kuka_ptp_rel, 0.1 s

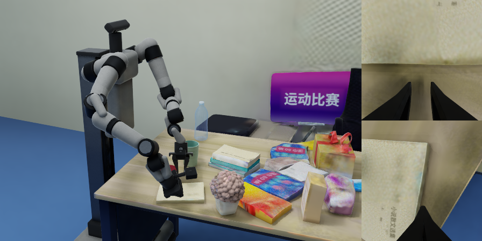R joints -21 61 -21 -77 36 35 -56, 457 -396 53, 28 52 -81, 48 -80 -35, 0. L joints -25 -16 -60 -74 2 72 -19, 394 -217 46, 12 -32 -94, -94 -33 -1, 22. Camera 921 -1649 847, -33 88 -34, 94 35 0

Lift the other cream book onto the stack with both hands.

R: PTP_REL {A1 0.57, A2 -0.75, A3 0.01, A4 0.32, A5 -0.33, A6 -0.32, A7 0.41}
L: PTP_REL {A1 0.50, A2 -0.92, A3 0.06, A4 2.68, A5 -0.73, A6 -1.46, A7 -0.14}
L: GRIP(23.8)
